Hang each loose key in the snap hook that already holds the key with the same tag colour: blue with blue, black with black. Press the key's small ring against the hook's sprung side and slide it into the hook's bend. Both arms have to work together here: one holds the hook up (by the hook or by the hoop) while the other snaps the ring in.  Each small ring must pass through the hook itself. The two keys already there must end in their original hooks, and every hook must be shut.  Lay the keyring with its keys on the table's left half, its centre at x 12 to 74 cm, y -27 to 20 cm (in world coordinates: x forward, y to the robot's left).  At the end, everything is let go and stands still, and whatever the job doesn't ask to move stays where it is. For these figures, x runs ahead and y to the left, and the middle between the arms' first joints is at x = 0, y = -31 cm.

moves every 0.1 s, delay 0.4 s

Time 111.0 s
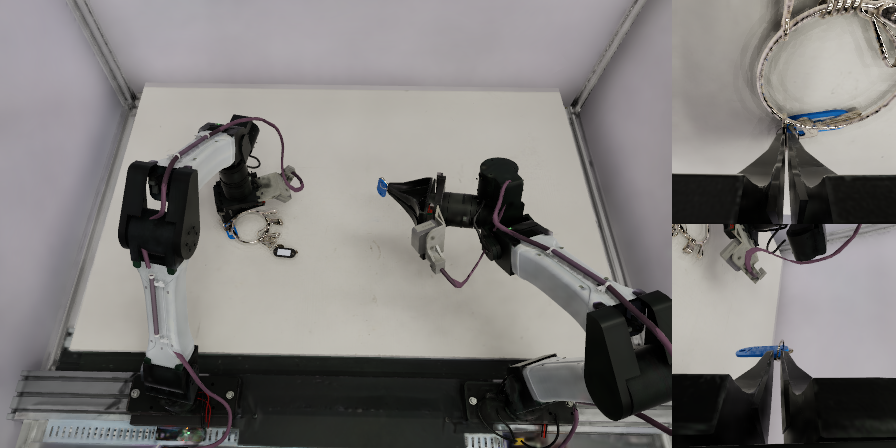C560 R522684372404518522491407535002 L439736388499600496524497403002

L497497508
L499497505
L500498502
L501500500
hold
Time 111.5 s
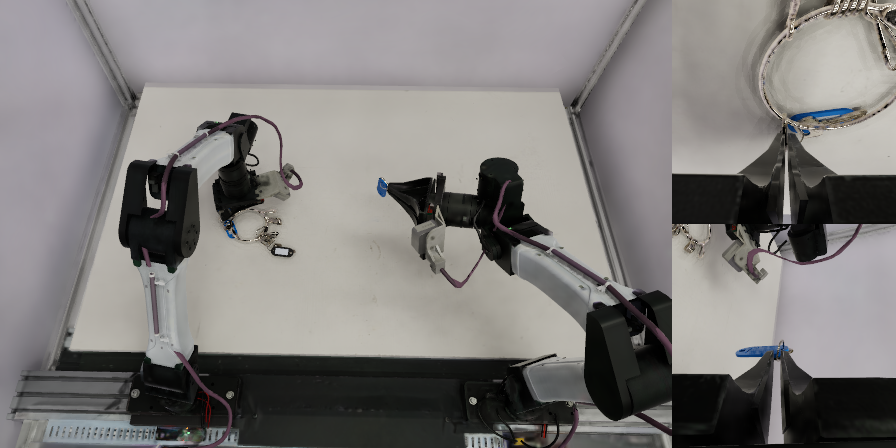C560 R522684372404518522491407535002 L438736390499600497524497403002

hold
L501502499
L501503499
L501504499
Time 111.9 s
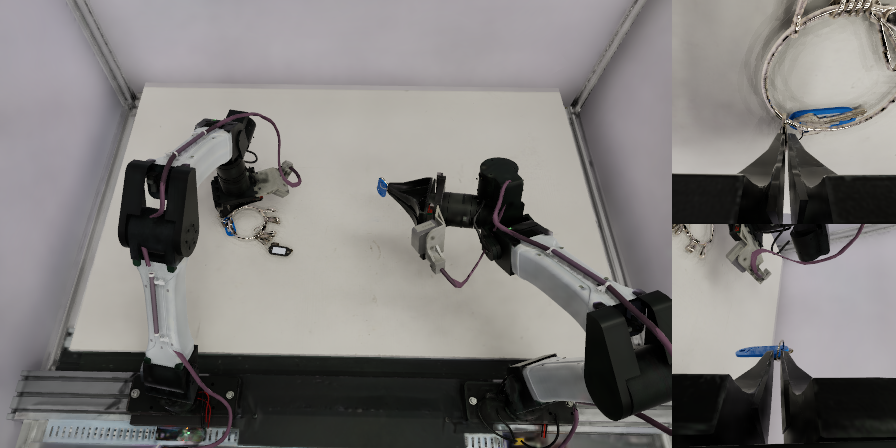C560 R522684372404518522491407535002 L438736391500600498524498403002

L500505498
L500505498
L500504498
L500504498
L500504498
L500504498
L500504498
L500504498
L500504498
L500503499
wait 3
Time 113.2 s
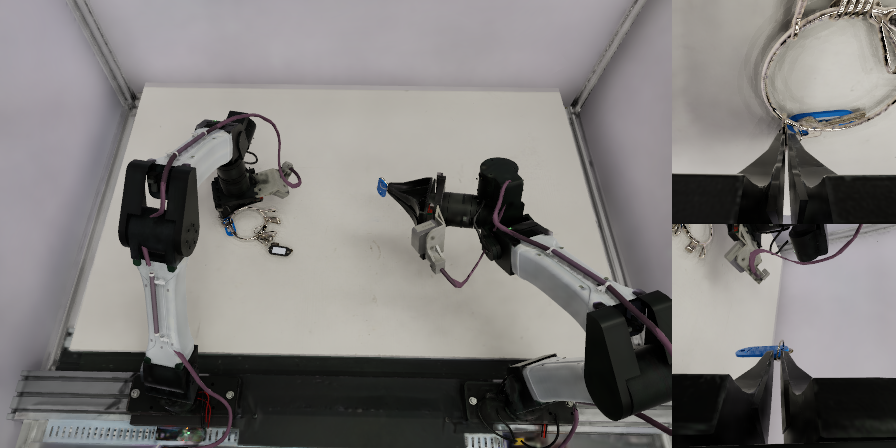C560 R522684372404518522491407535002 L438736391500600498524498403002

hold
hold
hold
hold
